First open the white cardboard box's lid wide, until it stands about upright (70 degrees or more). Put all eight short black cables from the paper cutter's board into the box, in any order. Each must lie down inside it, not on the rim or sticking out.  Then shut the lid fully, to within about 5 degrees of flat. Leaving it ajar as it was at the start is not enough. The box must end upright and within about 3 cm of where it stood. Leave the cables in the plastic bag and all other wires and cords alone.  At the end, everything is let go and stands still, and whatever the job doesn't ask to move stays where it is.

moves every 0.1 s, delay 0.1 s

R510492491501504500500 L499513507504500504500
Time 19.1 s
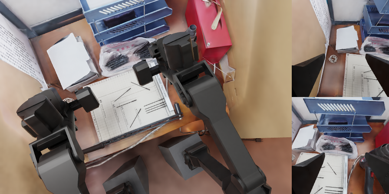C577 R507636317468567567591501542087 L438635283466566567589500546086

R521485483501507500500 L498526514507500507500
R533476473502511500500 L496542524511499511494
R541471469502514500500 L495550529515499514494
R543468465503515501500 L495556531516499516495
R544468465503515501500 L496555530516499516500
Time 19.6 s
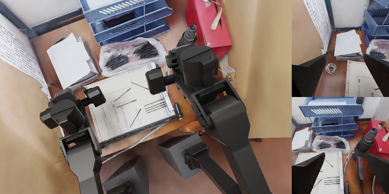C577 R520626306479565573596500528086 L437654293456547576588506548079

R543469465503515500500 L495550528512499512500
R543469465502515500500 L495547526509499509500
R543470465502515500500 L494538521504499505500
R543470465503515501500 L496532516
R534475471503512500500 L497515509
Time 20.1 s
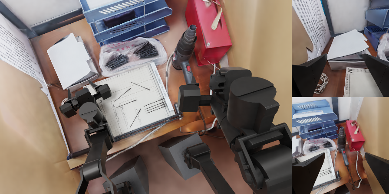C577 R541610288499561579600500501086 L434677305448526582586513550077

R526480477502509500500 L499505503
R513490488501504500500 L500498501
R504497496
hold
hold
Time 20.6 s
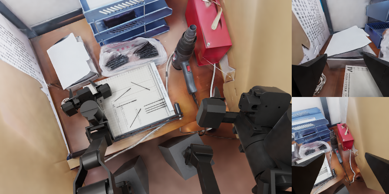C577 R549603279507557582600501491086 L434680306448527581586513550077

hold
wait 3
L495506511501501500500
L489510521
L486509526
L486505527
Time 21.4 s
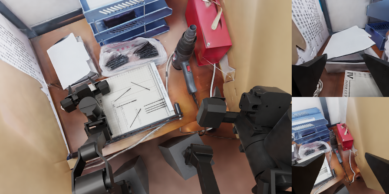C577 R550603279507557582600501491086 L431683312449526582586512550077

L492492517497501506489
L498479506493502513489
L502475502490502519477
L504475504489502523485
L504479503489502524472
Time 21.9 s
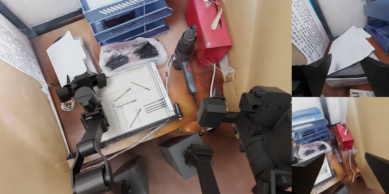C577 R550603279507557582600501491086 L429676318447524582583533545047

L503480502488502524491
L500482501490502521469
L497482500492502519488
L490482496501502501482
L484481493509501485500
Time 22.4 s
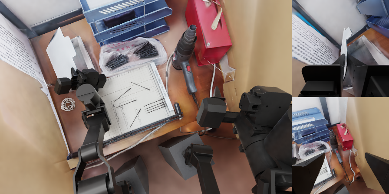C577 R550603279507557582600501491086 L429667319444517581567566533002

L481483491513500476500
L481486489512500476500
L482489490511500479500
L484492491510500482500
L492496495506500490520
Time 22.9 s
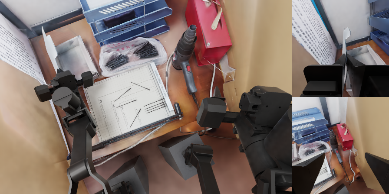C577 R550603279507557582600501491086 L420660314449521584585530544000

L498498499502501497520
L501500501500501500515
hold
hold
hold
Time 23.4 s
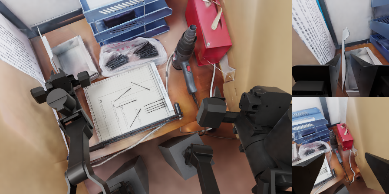C577 R550603279507557582600501491086 L419659314451521585586524544019

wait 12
L507498488
L515497478498501500500
L527502478488508501500
L535506484478514501500
L539510493471519501500
L537511499469520501500
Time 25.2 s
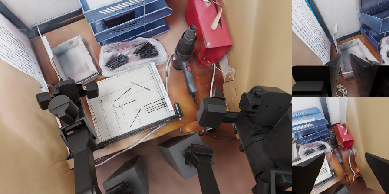C577 R550603279507557582600501491086 L430660305462538584591531527019

L537514501468521501500
L538514500468521501500
L539517499468521501500
L540518497468521501500
L542521496468521501500
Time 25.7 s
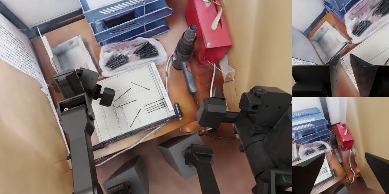C577 R550603279507557582600501491086 L449666304489579561590533473019

L544522495468521502500
L544522494468521502500
L544523493468520502500
L537518495475516501500
L529514496481513501500
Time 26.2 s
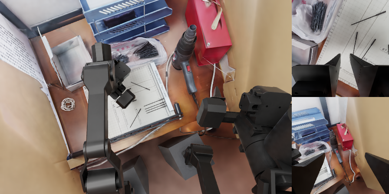C577 R550603279507557582600501491086 L471676301500599512571509430019

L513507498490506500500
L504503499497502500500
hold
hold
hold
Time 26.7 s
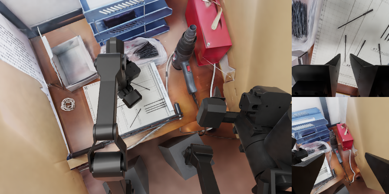C577 R550603279507557582600501491086 L476679300500600500565500424019

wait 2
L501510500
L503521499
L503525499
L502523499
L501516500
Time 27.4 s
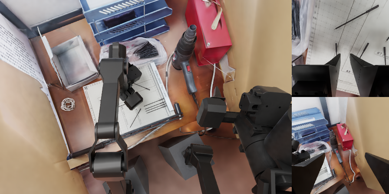C577 R550603279507557582600501491086 L476686299500600500565500424019

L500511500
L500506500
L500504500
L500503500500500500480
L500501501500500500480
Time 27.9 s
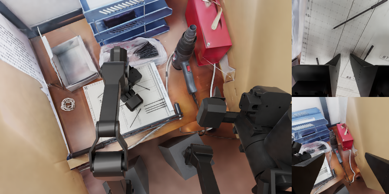C577 R550603279507557582600501491086 L477690299500600500565500424013

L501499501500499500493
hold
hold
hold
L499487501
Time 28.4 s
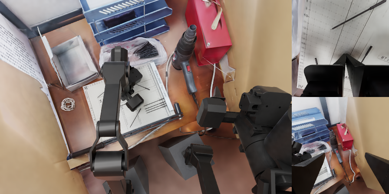C577 R550603279507557582600501491086 L477690299500600499566500425000

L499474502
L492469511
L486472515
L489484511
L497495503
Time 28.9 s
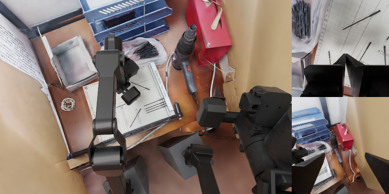C577 R550603279507557582600501491086 L473680303499600499566500425000

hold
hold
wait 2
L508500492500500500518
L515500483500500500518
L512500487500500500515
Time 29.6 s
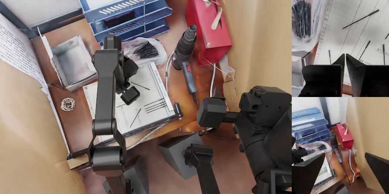C577 R550603279507557582600501491086 L475679301499600499566499425012

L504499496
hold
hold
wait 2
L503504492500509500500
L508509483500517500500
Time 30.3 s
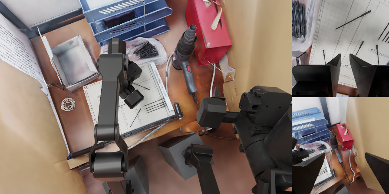C577 R550603279507557582600501491086 L477679299499600499565500424017

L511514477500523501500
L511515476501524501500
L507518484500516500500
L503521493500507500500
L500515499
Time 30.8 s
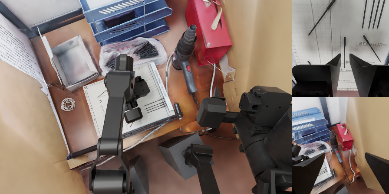C577 R550603279507557582600501491086 L481686289499600499537500407017

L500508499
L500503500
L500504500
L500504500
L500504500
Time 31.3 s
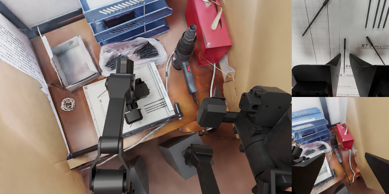C577 R550603279507557582600501491086 L481690289499600500537500407017

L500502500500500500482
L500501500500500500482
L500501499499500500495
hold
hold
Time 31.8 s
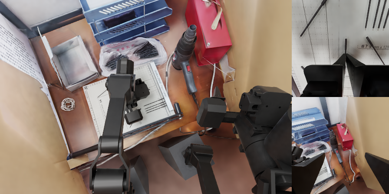C577 R550603279507557582600501491086 L481691289500600499537500407000

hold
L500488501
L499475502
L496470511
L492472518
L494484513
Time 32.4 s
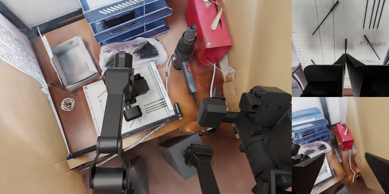C577 R550603279507557582600501491086 L480682292500600499537499407000

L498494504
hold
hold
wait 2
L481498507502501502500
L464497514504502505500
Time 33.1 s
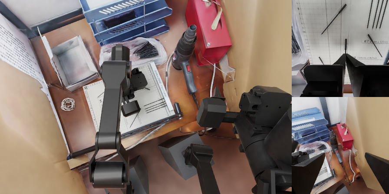C577 R550603279507557582600501491086 L478680295499600499537500407000

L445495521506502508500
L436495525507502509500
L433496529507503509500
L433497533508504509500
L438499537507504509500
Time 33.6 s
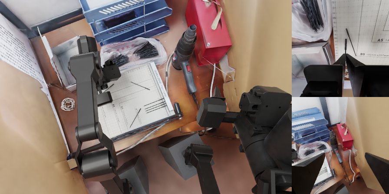C577 R550603279507557582600501491086 L450678307488599511532514406000

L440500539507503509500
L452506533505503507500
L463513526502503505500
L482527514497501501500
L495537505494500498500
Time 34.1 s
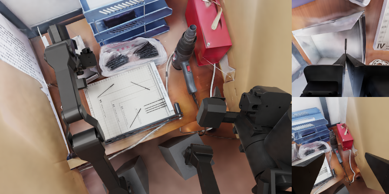C577 R550603279507557582600501491086 L427683324478596519524524406000

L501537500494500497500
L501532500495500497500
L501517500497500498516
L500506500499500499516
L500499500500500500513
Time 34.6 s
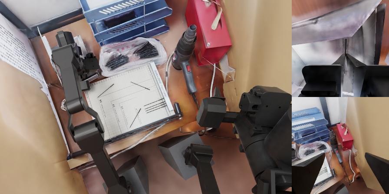C577 R550603279507557582600501491086 L427697324481598510525515404011

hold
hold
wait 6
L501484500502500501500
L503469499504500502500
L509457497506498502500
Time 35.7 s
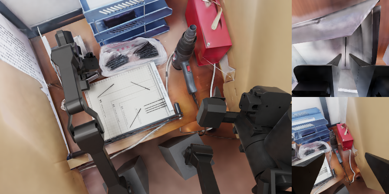C577 R550603279507557582600501491086 L427694324481597512525516405015

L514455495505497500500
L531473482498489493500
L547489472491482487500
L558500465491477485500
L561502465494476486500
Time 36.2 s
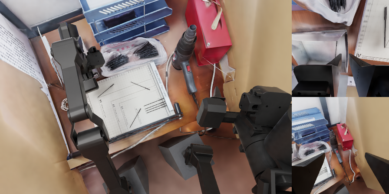C577 R550603279507557582600501491086 L441679315487599506544511411015

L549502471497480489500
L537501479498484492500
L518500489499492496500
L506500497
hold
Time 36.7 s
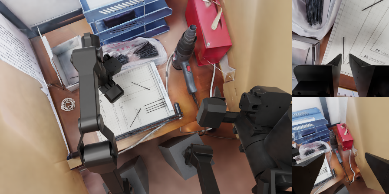C577 R550603279507557582600501491086 L459679304499600499567500426015

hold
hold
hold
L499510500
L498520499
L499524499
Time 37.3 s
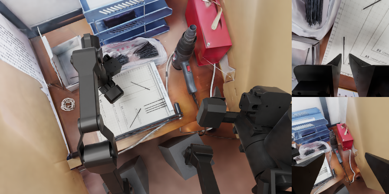C577 R550603279507557582600501491086 L459682304499600499566500425015

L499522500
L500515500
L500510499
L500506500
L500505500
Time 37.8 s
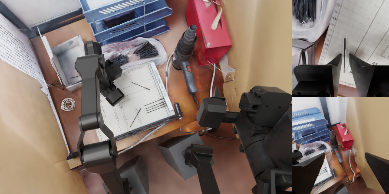C577 R550603279507557582600501491086 L459690304499600499567500425015

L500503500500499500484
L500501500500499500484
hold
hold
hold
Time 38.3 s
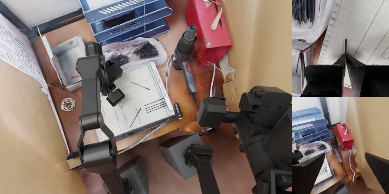C577 R550603279507557582600501491086 L459690304500600499567500425000

hold
L499487500
L498474501
L492469508
L486472515
L489484510
L497495502
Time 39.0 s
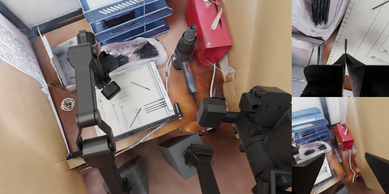C577 R550603279507557582600501491086 L456680308500600500567500426000

hold
hold
hold
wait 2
L480497504503508506500
L460494509506516512500
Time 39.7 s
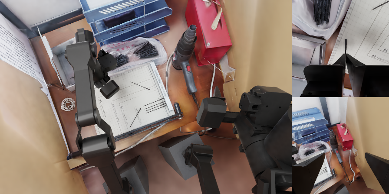C577 R550603279507557582600501491086 L455680308499600500566501425000

L443496524509522517500
L438498538511525519500
L446504539509522516500
L457510533506519513500
L477525518500510505500
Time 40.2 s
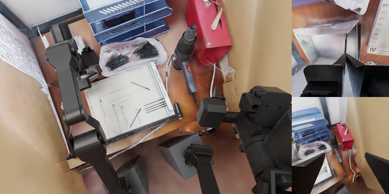C577 R550603279507557582600501491086 L429680323478596520531526409000

L492537507495504500500
L500539500493501497500
L502535500494500497500
L501518501497500499516
L500505501499500500516
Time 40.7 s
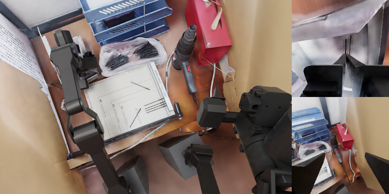C577 R550603279507557582600501491086 L425697325480597514525519405001

L500499501500500500513
hold
hold
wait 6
L502485499502500501500
L503469499504500502500
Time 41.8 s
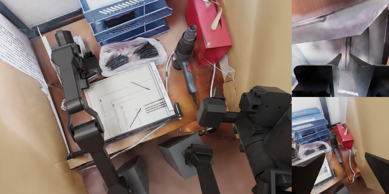C577 R550603279507557582600501491086 L426697326480597514525519405015

L508459496505499502500
L512455494505498501500
L528472480498492496500
L542489469492486491500
L553500460493482490500
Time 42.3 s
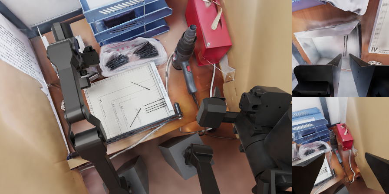C577 R550603279507557582600501491086 L433679321480597515532521408015

L557502456497480492500
L559502455499479493500
L559502455499479492500
L559502456498479492500
L560502456498480492500
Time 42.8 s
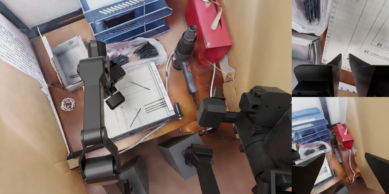C577 R550603279507557582600501491086 L462679298489599504564510424015

L558502456499480492500
L557502457499480492500
L544501466499484494500
L532501475499488496500
L516501488500495498500
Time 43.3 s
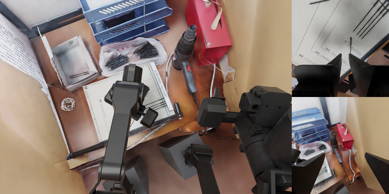C577 R550603279507557582600501491086 L487679278499600500586501449015

L505501496
hold
hold
hold
hold
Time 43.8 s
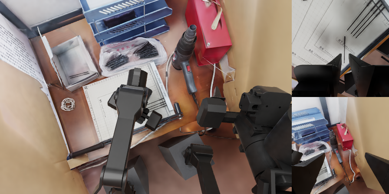C577 R550603279507557582600501491086 L490679276499600500587501451015

L501510499
L500521498
L500525498
L500524499
L500516499
L500510500
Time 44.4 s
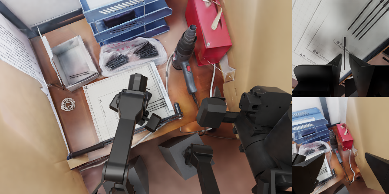C577 R550603279507557582600501491086 L490688275499600501587501451015

L500506500
L500505500
L500503500499499500485
L500501500499499500485
hold
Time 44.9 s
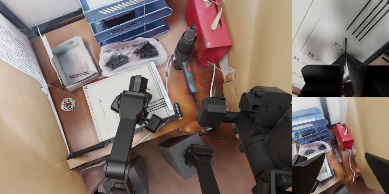C577 R550603279507557582600501491086 L490691275501600500587499451002

hold
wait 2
L499487500
L498474501
L489470507
L482473509
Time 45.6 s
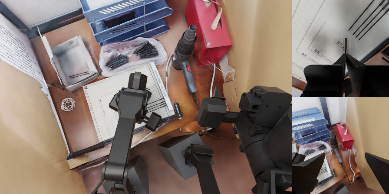C577 R550603279507557582600501491086 L489685276499600500588500452000

L487485507
L496495502
hold
hold
hold
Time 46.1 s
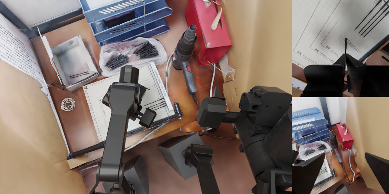C577 R550603279507557582600501491086 L485679278499600500587500451000

L484499512501506503500
L468498524503511506500
L452496536504517509500
L444495542504519510500
L440495545504521511500
L440496545504521511500
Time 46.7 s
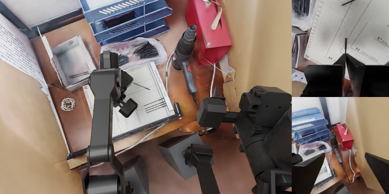C577 R550603279507557582600501491086 L466678293490599506573512432000

L441498546504521511500
L440498547504521511500
L441499547504521511500
L442500547504521511500
L452506539503517509500
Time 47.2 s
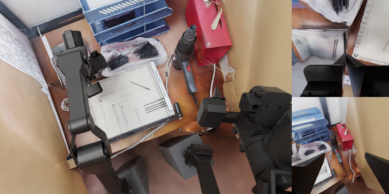C577 R550603279507557582600501491086 L436679317478596519541527413000

L463512531501514506500
L481527517497508501500
L494537506494503499500
L502539500493501497500
L502534500494500497500
